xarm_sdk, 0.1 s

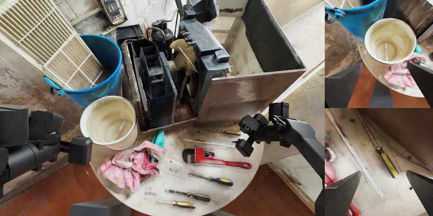R 400 -293 54, 21 34 -92, 82 -58 -2, 86. L 264 287 294, 55 -5 -84, -9 -100 0, 85. Camera 158 24 728, 45 4 -89, 9 -100 0
right.set_servo_cartesian([399.6, -292.9, 54.2, -178.7, -23.4, 54.2])
right.set_gripper_position(848)
left.set_servo_cartesian([263.5, 287.5, 293.6, 179.9, -33.2, -5.3])
left.set_gripper_position(840)

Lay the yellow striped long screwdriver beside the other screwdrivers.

right.set_servo_cartesian([405.1, -286.2, 36.0, -178.5, -23.3, 55.2])
right.set_gripper_position(850)
left.set_servo_cartesian([263.3, 287.6, 293.8, 179.9, -33.2, -5.3])
left.set_gripper_position(850)
